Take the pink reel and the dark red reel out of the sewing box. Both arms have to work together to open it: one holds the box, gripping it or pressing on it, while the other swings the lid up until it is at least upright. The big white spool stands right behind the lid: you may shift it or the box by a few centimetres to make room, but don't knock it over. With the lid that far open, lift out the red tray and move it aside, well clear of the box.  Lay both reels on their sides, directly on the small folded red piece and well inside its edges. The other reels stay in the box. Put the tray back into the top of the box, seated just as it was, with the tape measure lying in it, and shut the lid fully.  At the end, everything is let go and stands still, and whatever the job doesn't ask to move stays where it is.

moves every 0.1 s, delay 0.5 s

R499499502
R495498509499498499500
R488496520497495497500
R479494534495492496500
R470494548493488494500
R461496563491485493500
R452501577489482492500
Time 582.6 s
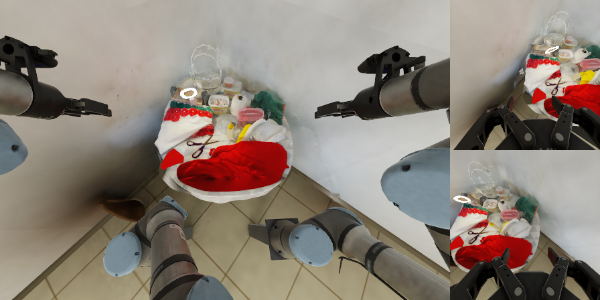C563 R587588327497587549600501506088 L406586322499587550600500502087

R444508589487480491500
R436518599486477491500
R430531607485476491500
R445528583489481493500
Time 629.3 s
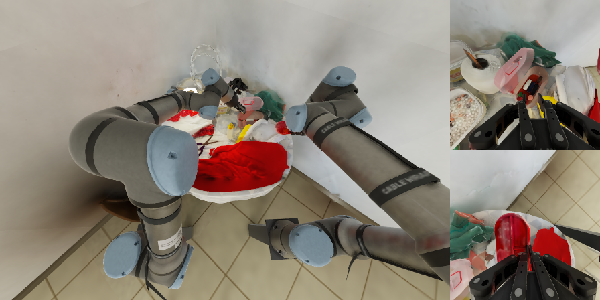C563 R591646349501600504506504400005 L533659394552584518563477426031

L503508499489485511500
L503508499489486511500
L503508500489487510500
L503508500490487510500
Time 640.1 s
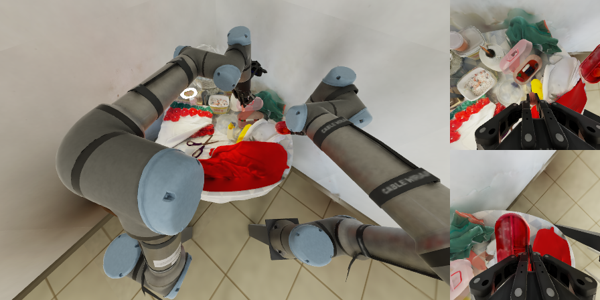C563 R591646349501600504506504400005 L529636383519598507573491432016

L465518502495502498490
L450525502494504496490
L436530501493505494490
L422536499492506492490
L411541495492507490490
L402544489492507487490
L396546482493507484490
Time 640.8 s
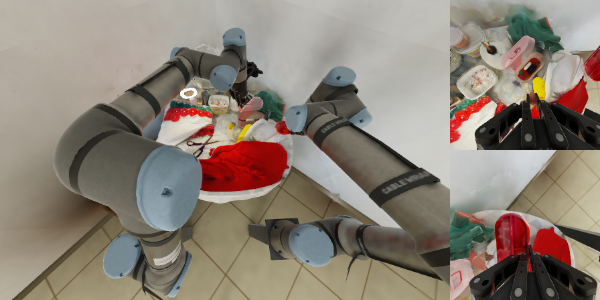C563 R591646349501600504506504400005 L523639383520598504572488432016

L392547475494506481490
L391547467496505479490
L392545459499504476490
L396543452502502474490
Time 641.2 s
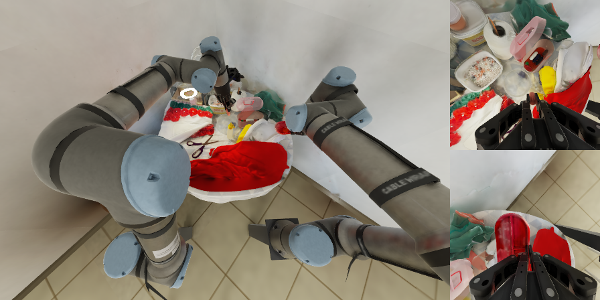C563 R591646349501600504506504400005 L504648383526596496568478429016

L401540446506501472490
L408536442510498471490
L417531439515496471490
L426527438519493472490
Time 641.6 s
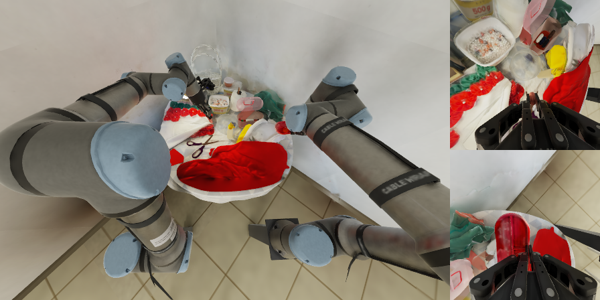C563 R591646349501600504506504400005 L481658378539592490561466428016

L435522438522491474490
L443517440525488476490
L451512444528485478490
L459508448530483481490
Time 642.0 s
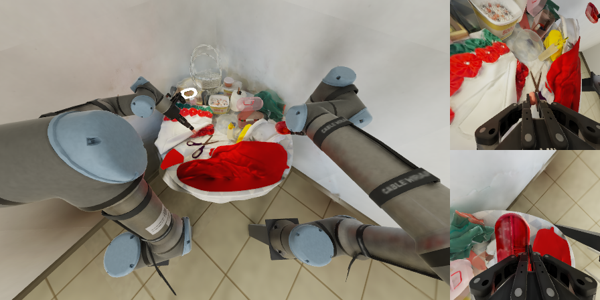C563 R591646349501600504506504400005 L456669366558581491551456426016

L465505454531481485490
L471502459532479488490
L475499465531478492490
L479497470530477495490
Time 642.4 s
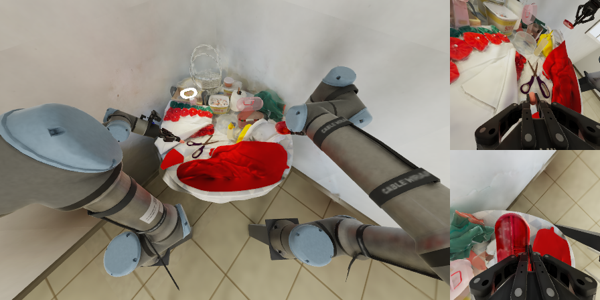C563 R591646349501600504506504400005 L437675350577563511546458422016

L481495476528477497490
L484494480525478499490
L486494484522479501490
L488494488519481502490
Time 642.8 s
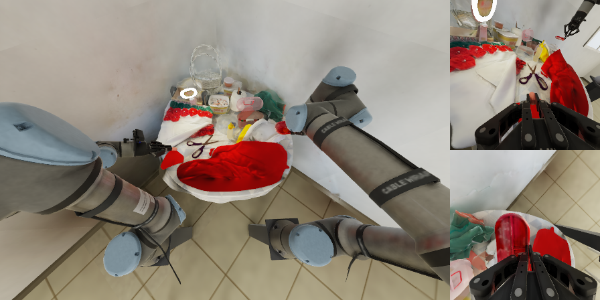C563 R591646349501600504506504400005 L429676340580548534552470420016

L490495491516483503490
L492495493512486503490
L494497496509490502490
L496498497506494502490
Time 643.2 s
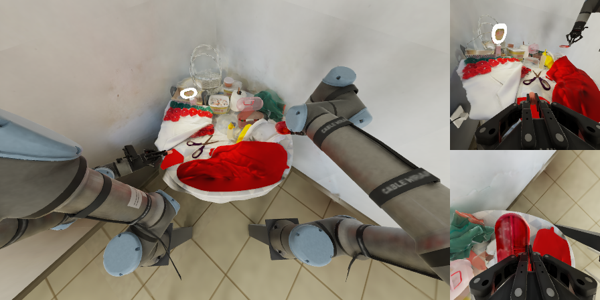C563 R591646349501600504506504400005 L425675333573534559566486426016

L498499499503496501490
hold
hold
hold
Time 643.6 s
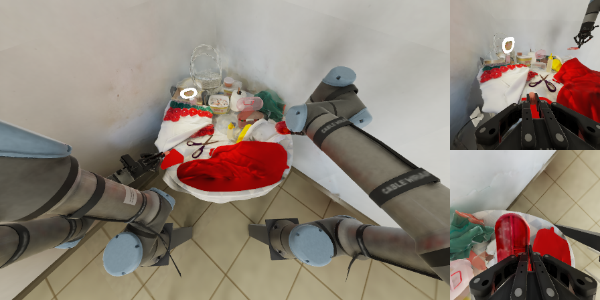C563 R591646349501600504506504400005 L422674330562526574577497436016

hold
hold
hold
hold
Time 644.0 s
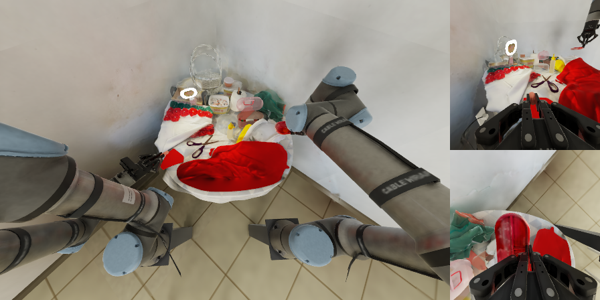C563 R591646349501600504506504400005 L421674330560524576579500439016

L502504502
L504509505
L506514508
L508518510
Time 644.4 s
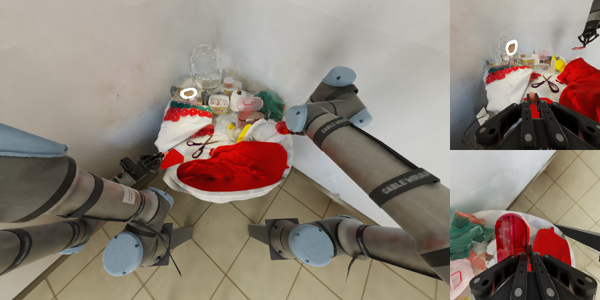C563 R591646349501600504506504400005 L421674330559524577579500439015

L509519511
L510520511
L509517509
L508518508
L507519507
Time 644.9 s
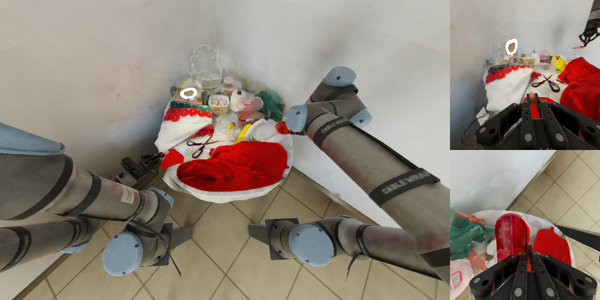C563 R591646349501600504506504400005 L422676331559524577579500439015

L505516505
L504514503
L503509502500501500514
L502506501500501500506
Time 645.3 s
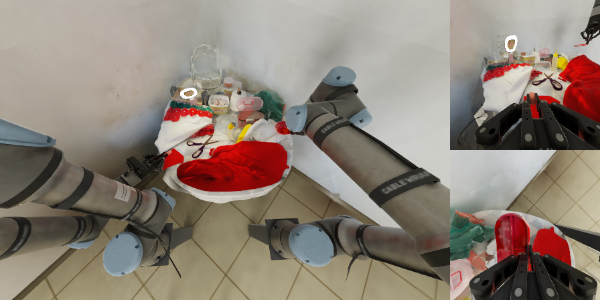C563 R591646349501600504506504400005 L424680334559524577579500439015

L502503500500501500506
L501502500500500500506
hold
hold
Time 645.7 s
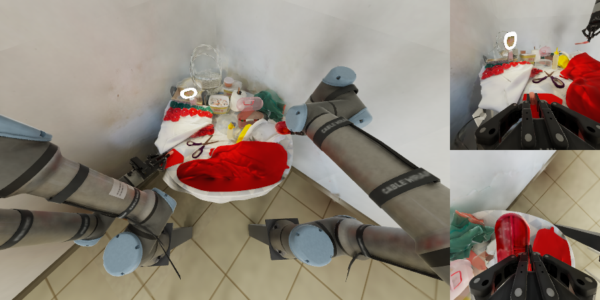C563 R591646349501600504506504400005 L425684335559524577579500439015

hold
hold
hold
hold
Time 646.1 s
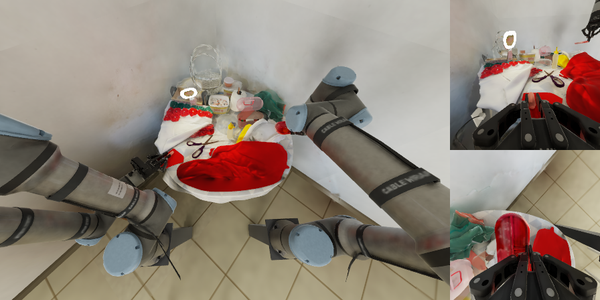C563 R591646349501600504506504400005 L425685335559524577579500439021

hold
hold
L496497496
L493494492
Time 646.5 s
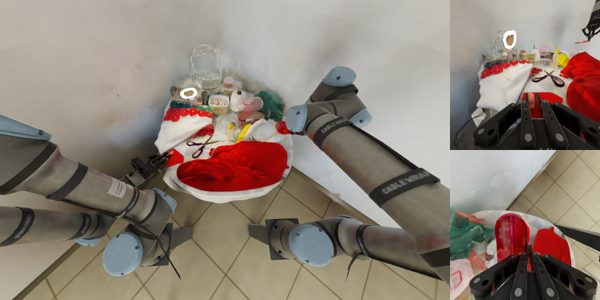C563 R591646349501600504506504400005 L425685335559524577579500439021

L492494491
L487483486
L484473482
L483462481501500500511
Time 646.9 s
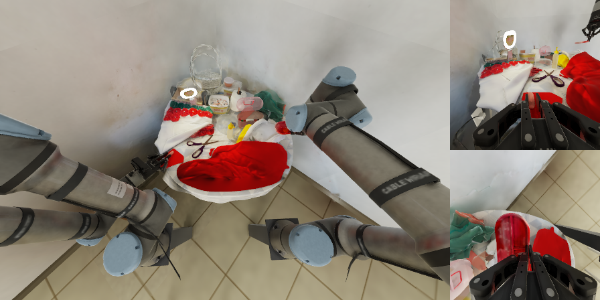C563 R591646349501600504506504400005 L425685335559524577579500439021

L484455481501500500511
L485450482501500500523
L486448482500500501523
L490460487500500501513
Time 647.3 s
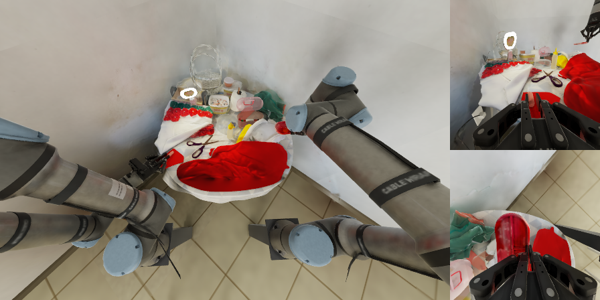C563 R591646349501600504506504400005 L424683333559524577579499439021

L493472491500500501512
L496484495
L497492497
L498496499
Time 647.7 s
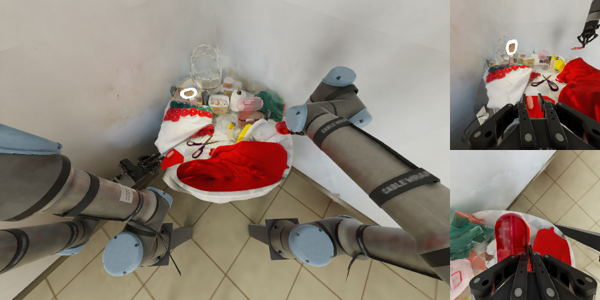C563 R591646349501600504506504400005 L420673328560524577579499439032

L498498499
hold
hold
hold
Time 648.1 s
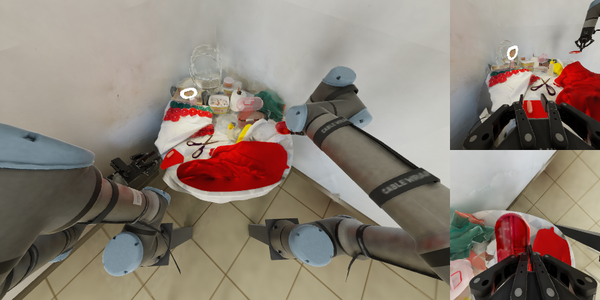C563 R591646349501600504506504400005 L418665326559524577579500439045

hold
hold
hold
L501501501499501500500
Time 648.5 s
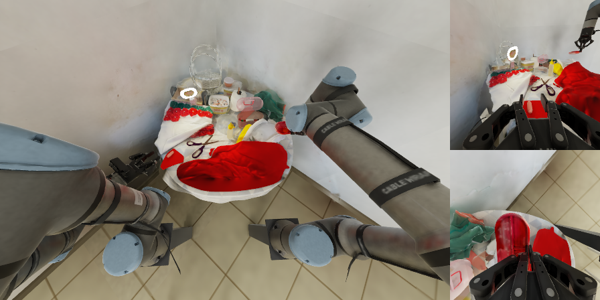C563 R591646349501600504506504400005 L418665325559524577579500439045

L503501502498504500500
L505501505495508500500
L508501508492513501500
L511501513489518502500
L514500518486522504500
L518500526484525507500
L523499534482528509500
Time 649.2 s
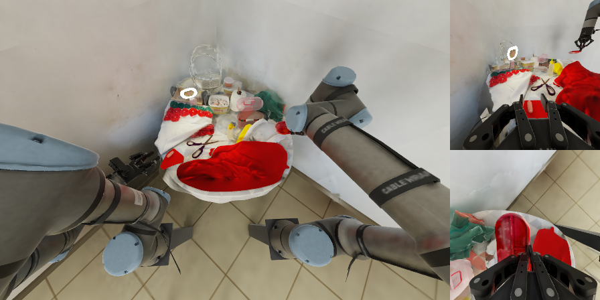C563 R591646349501600504506504400005 L418665326560525576578500438045

L529498544480529512500
L537497554480529515500
L547494564480528519500
L559491574482526521500
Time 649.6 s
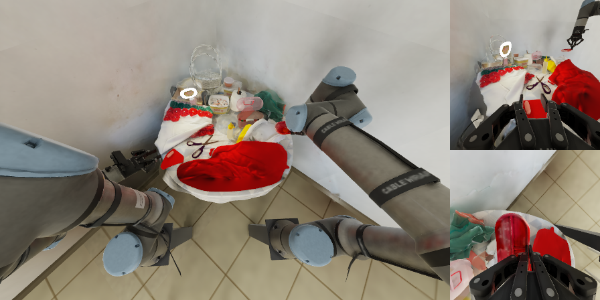C563 R591646349501600504506504400005 L420665328569532565569495428045

L573487581485524524500
L589482586489521524500
L574485567493515519500
L586481566496512518500
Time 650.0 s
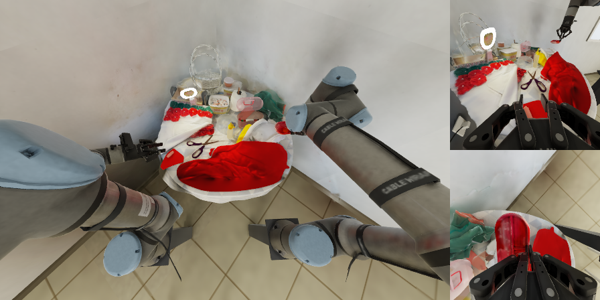C563 R591646349501600504506504400005 L428665340579549537548487413045

L599477564499510518500
L617472564501510518500
L597477549502507514500
L607474545503506512500
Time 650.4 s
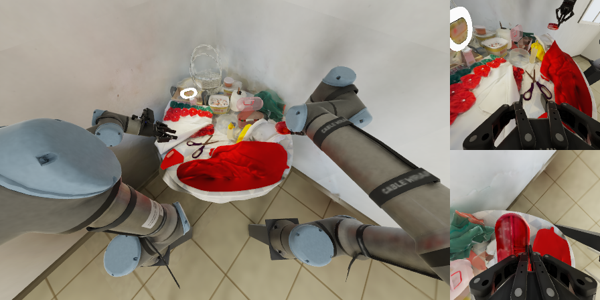C563 R591646349501600504506504400005 L442662356574566516535484408045

L613471538505505511500
L621468533506504509500
L597474524505503507500
L595474517506502505500
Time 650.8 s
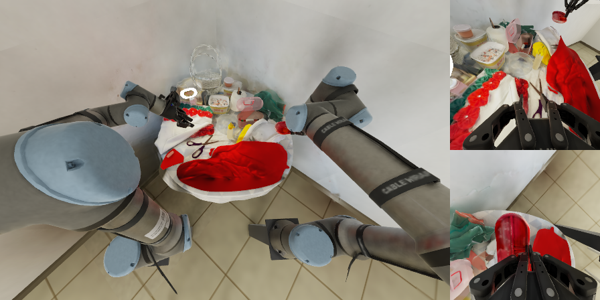C563 R591646349501600504506504400005 L468657374563578508527487405045

L587476511505501504500
L579478507505501503500
L563482504504501502500
L543488502503501501500
